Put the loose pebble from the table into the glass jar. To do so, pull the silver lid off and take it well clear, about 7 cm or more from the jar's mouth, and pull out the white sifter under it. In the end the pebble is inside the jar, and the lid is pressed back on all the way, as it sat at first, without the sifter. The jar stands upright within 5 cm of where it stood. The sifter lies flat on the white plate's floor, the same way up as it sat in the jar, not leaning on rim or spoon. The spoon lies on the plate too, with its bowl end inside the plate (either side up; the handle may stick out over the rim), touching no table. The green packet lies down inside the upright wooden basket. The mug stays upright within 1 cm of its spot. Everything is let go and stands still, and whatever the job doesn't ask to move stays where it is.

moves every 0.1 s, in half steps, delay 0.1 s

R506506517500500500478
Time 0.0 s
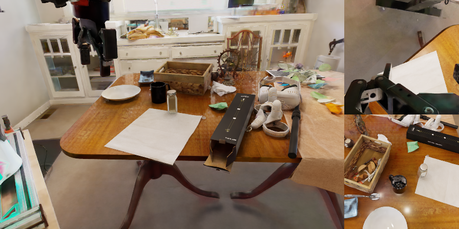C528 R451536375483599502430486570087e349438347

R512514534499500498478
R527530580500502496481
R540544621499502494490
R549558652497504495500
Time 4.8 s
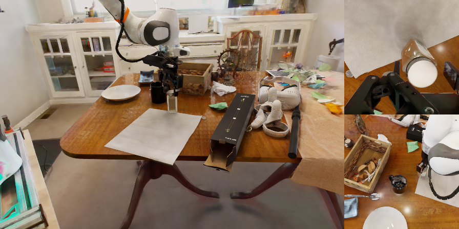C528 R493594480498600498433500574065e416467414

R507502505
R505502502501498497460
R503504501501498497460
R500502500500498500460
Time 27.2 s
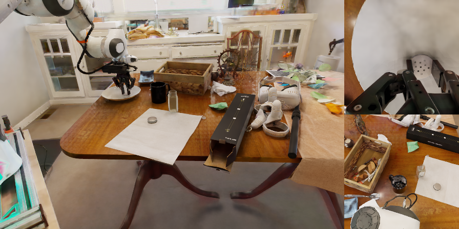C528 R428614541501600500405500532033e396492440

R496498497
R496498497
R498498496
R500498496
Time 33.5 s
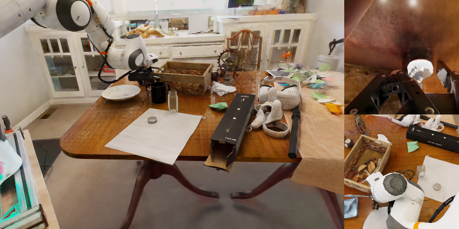C528 R465615552515593534404507526043e409502436

R504500503502500499462
R502500499500500500462
R502500499500500500462
hold
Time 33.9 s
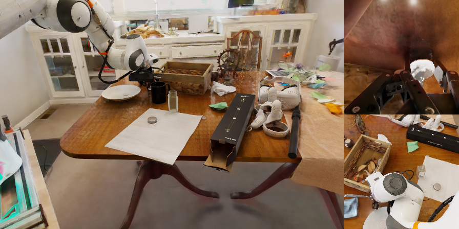C528 R465615552516593534404507526039e410503436

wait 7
R499500494
R498498486502500499490
R496492478504502498490
R494488469
R489472463504500500490
R484456457503500501490
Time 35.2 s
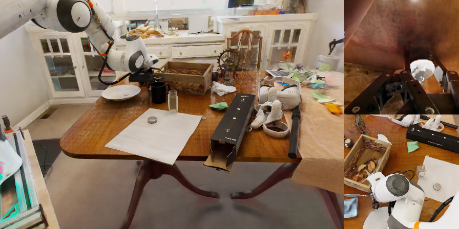C528 R466615552517591537404507526039e410502436

R476434454505500502490
R463418456505500502490
R433414452506500504490
R404420448506498504490
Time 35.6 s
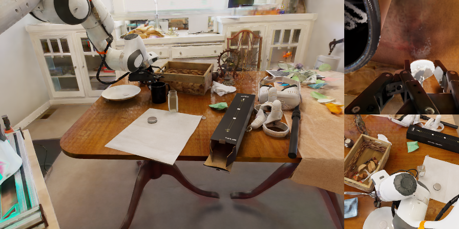C528 R466610550519589541404508527039e410496435

R358444440504498505490
R324464429503498505490
R303478422501498506490
R299484414501500506490
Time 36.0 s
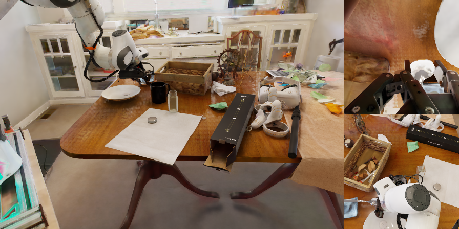C528 R451604547518587546403507523039e405484433

R314486412500502504490
R329486411502504504490
R366504420
R396522430
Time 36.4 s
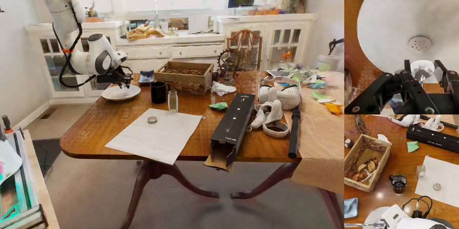C528 R425605541516586549402506521039e392477435

R439530443499506503490
R468532456499506503490
R487528468499506503490
R492524475499506503490
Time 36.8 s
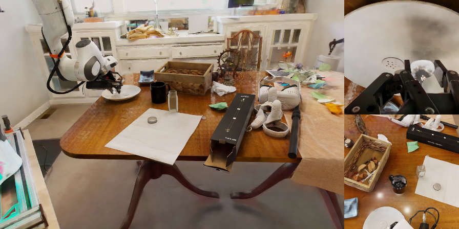C528 R415610536516586549402506520039e386477436

R491512482499506503490
R489502487500506504490
R489496490500506504490
R489494490500506504490
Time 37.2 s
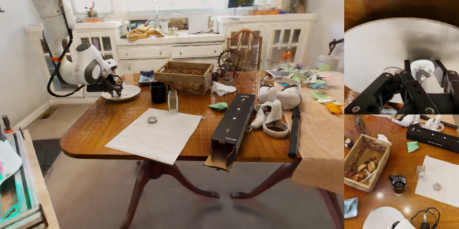C528 R416613534516586548402507520039e386478437

R489494490500506504490
R489494490500506504490
R489494490
R489496490
R490496489
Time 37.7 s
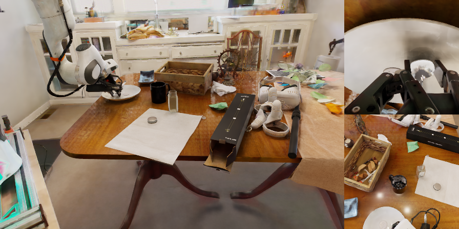C528 R415613535516586548403505522039e386478437

R493494490
R495496489
R498496492
R500496496
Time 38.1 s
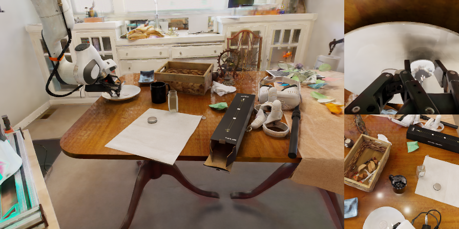C528 R414613534516586548403505523039e385478437

R502496499
R503496501
hold
hold
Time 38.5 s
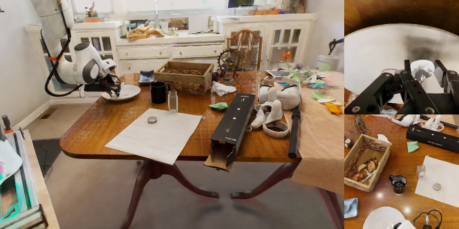C528 R414613533516586548403505523039e385477437

hold
hold
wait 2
R500502500500500500514
R500502500500500500511
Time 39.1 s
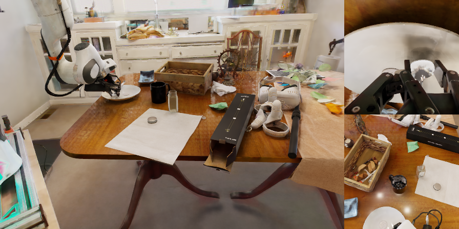C528 R414612533516586548403505523039e385477437

R500502500500500500511
R500502500500500500505
hold
hold
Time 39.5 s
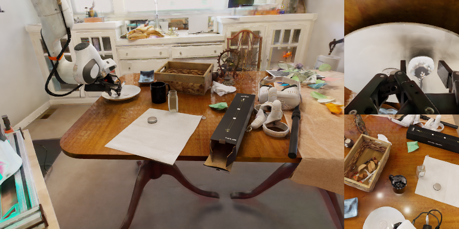C528 R414612533516586548403505523050e385476436

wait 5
R500484496
R498466492496502502500
R513420481493508503500
R528378471490512507500
R554348456486516509500
R574334442484518512500
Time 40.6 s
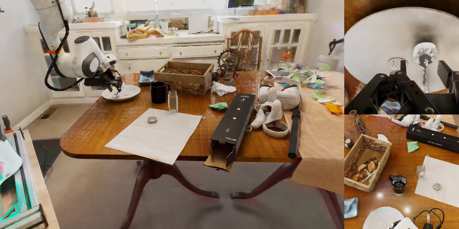C528 R417604533516587546404504527050e385470432

R604360421484520512485
R627392404484520512485
R638436394486518511488
R642470394486514511500
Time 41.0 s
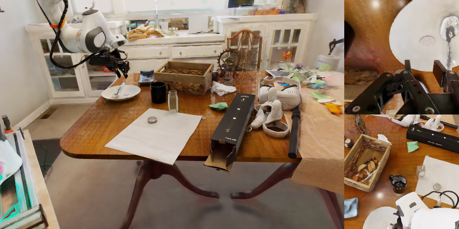C528 R434583524517591537407502537036e388456419

R644488398486512511500
R642494403487512511500
R645494410487512511500
R647490418490512511500
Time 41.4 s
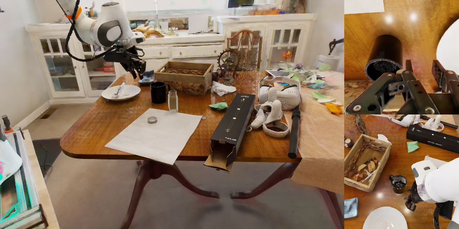C528 R457582506515595528411501546034e397453411

R652488423490512511500
R655488426490512511500
R659494428490512511500
R663500428489512510500
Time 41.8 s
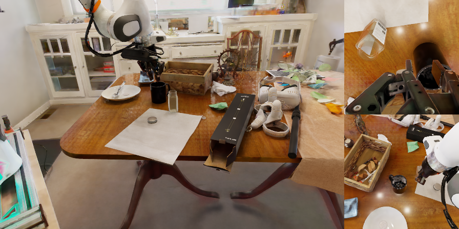C528 R478579491512597520416499554034e404453407

R669504428489512510500
R672508429489512510500
R676512427489514510500
R678514428489514510500
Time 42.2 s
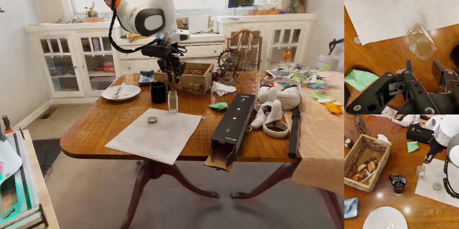C528 R500578477509599513421499561034e413457405

R664542435487514511500
R651568441487516511500
R613612459486516509500
R585644475486516509500
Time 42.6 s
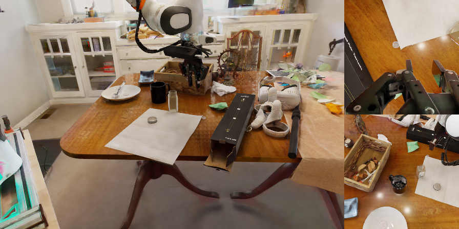C528 R522583463503600505427499569034e424469406

R556650491488514508500
R538638502491512504500
R532602507495510503500
R529570506497508499500
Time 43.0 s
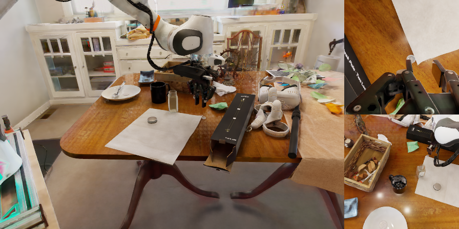C528 R525602461499600500430499572034e431482409

R529536506499506498500
R529516504
R526506503
R522504500
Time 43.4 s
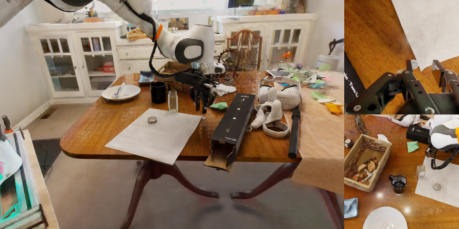C528 R526608462499600500431500572034e433488410

R521506499
R519508498
R516508497
R512508497
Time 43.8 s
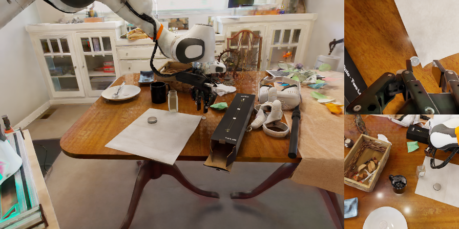C528 R527608462500600500432500573034e433489410

R507504497
R504502498
hold
hold
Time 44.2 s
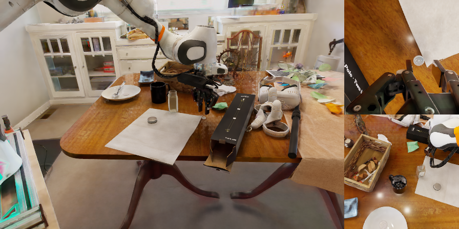C528 R529609462500600500433500574034e434491410

hold
hold
hold
hold
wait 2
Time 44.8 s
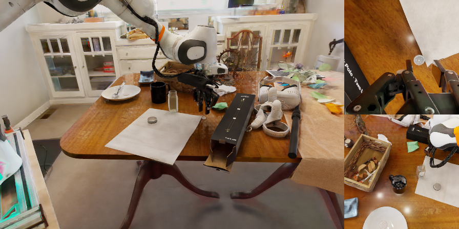C528 R529609462500600499432500574034e434491410

hold
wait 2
R499498498500504500500
R499498498500508500500
R499500498500526500500
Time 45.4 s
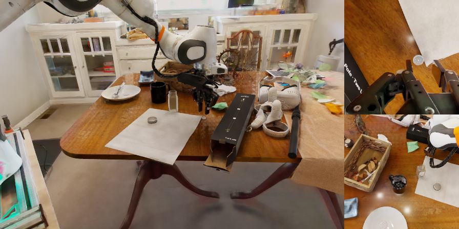C528 R529609462500600499433500574034e434491410

R501502497500544500500
R501504497500568500500
R504506498500586500500
R503510501500596500500
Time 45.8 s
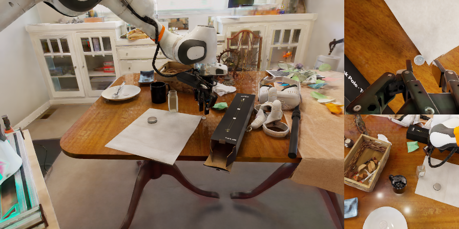C528 R529609462499600500452500588034e434491411

R504512503499600498500
R504514505499598498500
R505514506499596498500
R505514506499582498500
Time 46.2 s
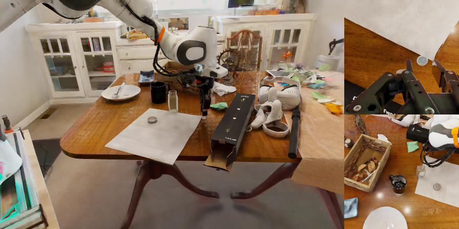C528 R529610461499600500500500600034e433492413

R508512507499570498500
R511520508499546498500
R511528508501526497500
R512532507501512497500
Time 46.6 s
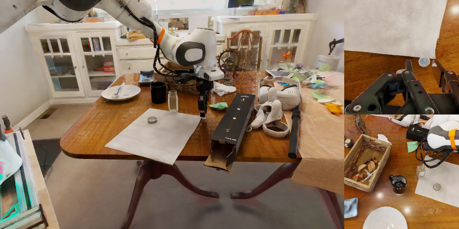C528 R528611461499600499533501595034e432493415

R512534507501506497500
R516524510
R517514512
R516508510
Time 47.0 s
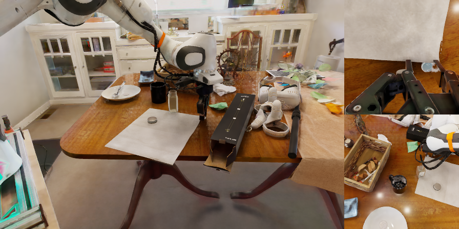C528 R528615461498600498536502593034e432496415

R515508508
R513506509
R513506509
R512504507503500496466
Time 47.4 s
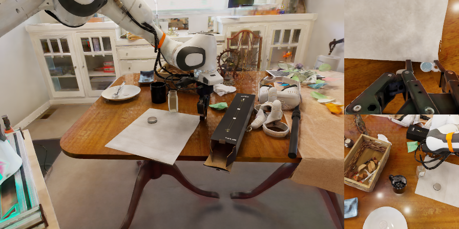C528 R529616461498600499537501593034e432497416

R508504507501500497466
R506504504501498497469
R504502503500498500478
R502500499500498500485
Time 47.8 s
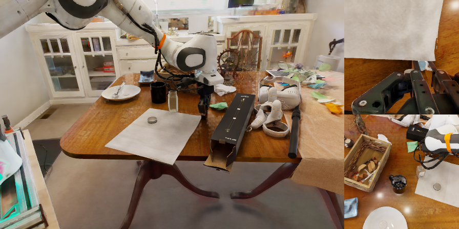C528 R530616462500600499537501593015e432498416

R499500498500498500485
R498500496500498500485
hold
hold
hold
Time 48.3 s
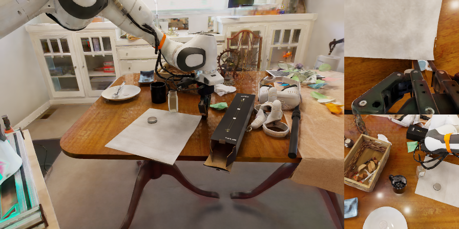C528 R530616462500600499537501593015e432498416

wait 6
R496500497
R496500497
R496500497
R496500497
R496500497
R495500498
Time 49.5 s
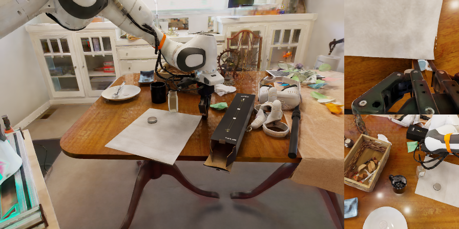C528 R530616462500600500536500593015e432498416

R496500500
R496500500
hold
hold
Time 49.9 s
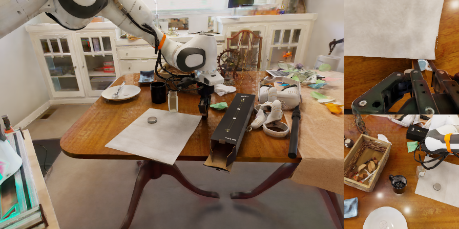C528 R530616462500600499536500593015e432498416

R496482502
R496462502
R494424505501486502490
R491388509501472502490
R480356514499448503490
R469338515498432501490
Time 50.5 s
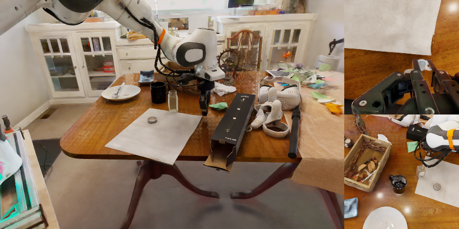C528 R530609462500600501529499596015e431493416

R441350526496418502490
R417372535496410502490
R382414554496404502490
R356448569496402500490
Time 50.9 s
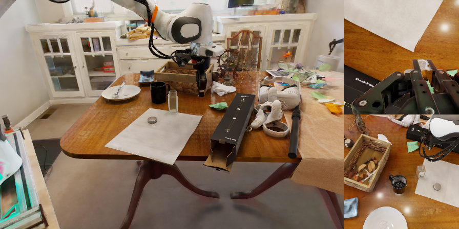C528 R522588469500600501482499598015e424477414

R354476570497410499490
R366490567498418496490
R402498545498436496490
R436500528497450495490
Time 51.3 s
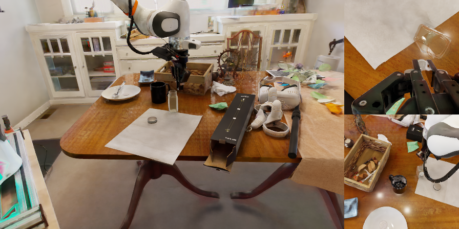C528 R501587480498600500446499584015e417469414

R472502511499470494490
R495506504499484494490
R509500500499492494490
R516494501499496494490
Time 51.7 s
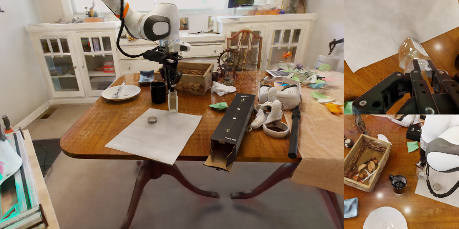C528 R493590482497600499433499574015e414467415

R520488504501498493490
R520486506502498495490
R518486505
R518486505
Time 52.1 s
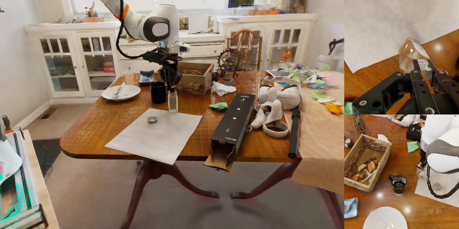C528 R493591482498600499432499574015e414467415

R517486503
R512488503
R509492505
R504496505
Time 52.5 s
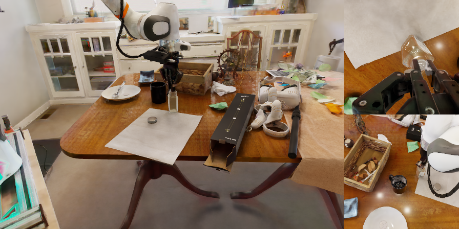C528 R495589482500600500432500573015e414466414

R503500505
R502502504
R502502504
R503504501
R503504501
R503504501
R501504502
R501504502
R501504502
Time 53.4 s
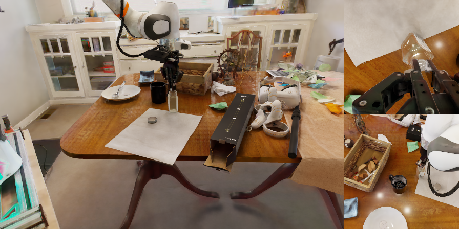C528 R495588483500600500432500573015e415466414

hold
hold
hold
hold
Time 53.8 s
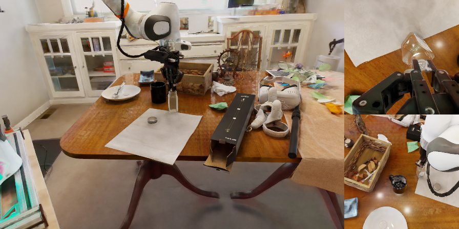C528 R496589483500600500432500573015e415467414

hold
hold
hold
hold
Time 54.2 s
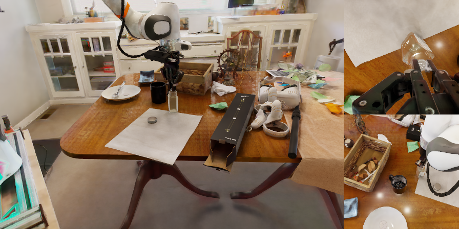C528 R495589483500600500432500573015e415467414

R499500498500500500519
R499500498500500500519
R499500498500500500519
R499500498500500500511
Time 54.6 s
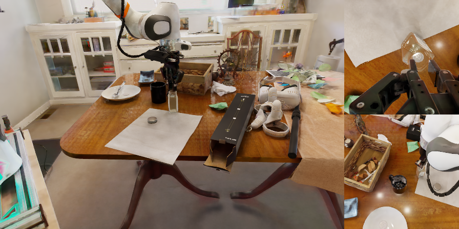C528 R495589483500600500432500573028e415467414

hold
hold
hold
hold
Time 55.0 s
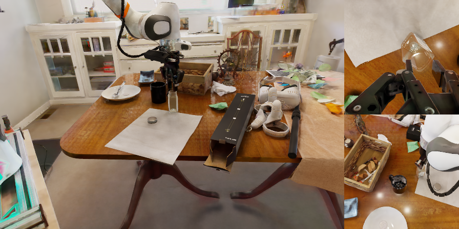C528 R495589483500600500432500573034e415467414

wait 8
R487492486499500498524
R474484475501500497524
R438482441503500496521
R408478411504500494513
